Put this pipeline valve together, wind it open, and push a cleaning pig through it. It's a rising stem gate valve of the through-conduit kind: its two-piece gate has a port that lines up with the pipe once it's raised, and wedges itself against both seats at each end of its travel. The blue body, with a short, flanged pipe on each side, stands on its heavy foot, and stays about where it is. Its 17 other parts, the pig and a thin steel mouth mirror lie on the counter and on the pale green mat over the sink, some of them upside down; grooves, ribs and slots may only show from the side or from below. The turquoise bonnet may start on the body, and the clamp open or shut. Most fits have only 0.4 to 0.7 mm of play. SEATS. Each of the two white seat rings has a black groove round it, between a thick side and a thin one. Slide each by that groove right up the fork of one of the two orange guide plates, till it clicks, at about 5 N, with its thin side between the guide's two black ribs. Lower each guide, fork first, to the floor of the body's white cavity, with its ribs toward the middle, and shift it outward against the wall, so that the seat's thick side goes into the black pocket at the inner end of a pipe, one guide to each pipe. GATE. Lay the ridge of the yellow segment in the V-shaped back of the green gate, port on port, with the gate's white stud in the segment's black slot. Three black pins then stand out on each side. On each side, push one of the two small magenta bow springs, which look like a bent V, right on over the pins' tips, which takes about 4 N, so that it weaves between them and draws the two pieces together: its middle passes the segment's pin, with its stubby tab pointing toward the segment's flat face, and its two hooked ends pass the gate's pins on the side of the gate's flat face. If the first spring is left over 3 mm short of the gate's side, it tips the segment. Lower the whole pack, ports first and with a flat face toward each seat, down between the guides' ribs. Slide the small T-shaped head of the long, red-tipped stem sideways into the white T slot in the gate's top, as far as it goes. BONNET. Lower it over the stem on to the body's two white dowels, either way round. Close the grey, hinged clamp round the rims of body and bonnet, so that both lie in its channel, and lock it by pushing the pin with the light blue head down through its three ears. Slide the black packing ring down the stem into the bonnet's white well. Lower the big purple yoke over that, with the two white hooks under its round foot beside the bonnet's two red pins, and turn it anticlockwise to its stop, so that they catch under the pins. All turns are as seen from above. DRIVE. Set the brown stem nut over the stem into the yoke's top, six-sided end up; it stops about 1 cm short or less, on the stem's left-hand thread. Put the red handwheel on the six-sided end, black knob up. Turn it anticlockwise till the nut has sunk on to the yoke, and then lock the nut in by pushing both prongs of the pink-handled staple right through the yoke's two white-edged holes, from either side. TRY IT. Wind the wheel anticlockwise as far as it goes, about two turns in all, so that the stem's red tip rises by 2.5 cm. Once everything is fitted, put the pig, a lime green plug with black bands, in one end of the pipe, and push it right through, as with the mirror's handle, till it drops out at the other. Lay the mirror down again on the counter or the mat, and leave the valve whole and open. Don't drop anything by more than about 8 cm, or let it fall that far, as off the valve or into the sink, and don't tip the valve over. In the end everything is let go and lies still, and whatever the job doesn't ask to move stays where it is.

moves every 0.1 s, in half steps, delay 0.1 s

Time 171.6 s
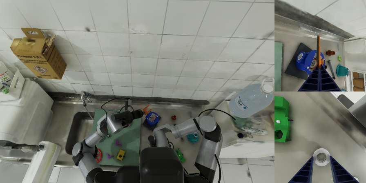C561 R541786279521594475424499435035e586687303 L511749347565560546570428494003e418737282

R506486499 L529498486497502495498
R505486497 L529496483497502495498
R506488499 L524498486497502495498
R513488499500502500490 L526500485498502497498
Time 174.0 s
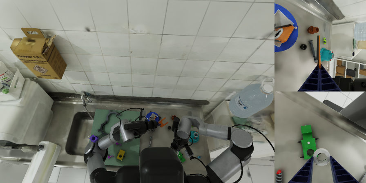C561 R563776283501591458410483461035e616681282 L537753325577556531557418504003e432748282

R515498510495508503490 L514514476494502497498
R514498513495510503490 L514514476494502497498
R515498514495512503490 L515514473494502497498
R515496514495510503490 L515516473492502498498
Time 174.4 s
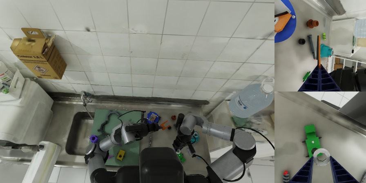C561 R565775285496589455408480467035e618682279 L539755320579555528556417506003e433750280

R515498514495510503490 L515516473492502498498
R515498514496510505490e513512490 L513516474492502498498
R514498513496510505490e511512491 L514514476494502497498
R508498514495510503490 L511516475494502497498e512518484
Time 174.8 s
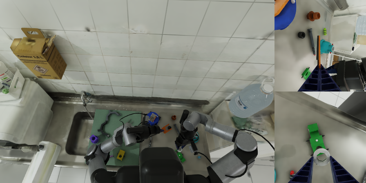C561 R569775288490588453406476474035e620683278 L542758315580555524554417510003e434752278

R507498517495510503490 L508518474492502498498
R507498517496510505490 L507520475490502499498
R510500517496510505490 L508518474490502499498
R512500516495510503490 L508520474492502498498
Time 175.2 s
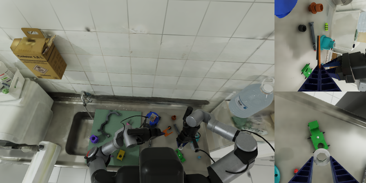C561 R570774291485586451406472482035e620684277 L543761311581555520554417514003e435755275

R509500516495512503490 L508520474492502498498
R507500512495508503490 L506516478493502500498
R507502517495510503490 L504516479493502500498
R504502523494514506490 L502520476490502499498
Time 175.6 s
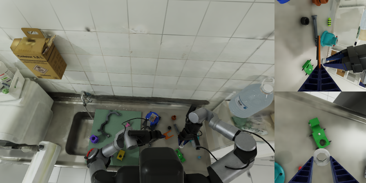C561 R572774294479583449405470490035e620685278 L544765307582555517553417517003e435757272

R506504527492516507490 L501522474489502497498
R508504526491516505490 L500522477490502499498
R505502518495512503490 L500518484493500500498
R499504519493512504490 L500510493e506508490
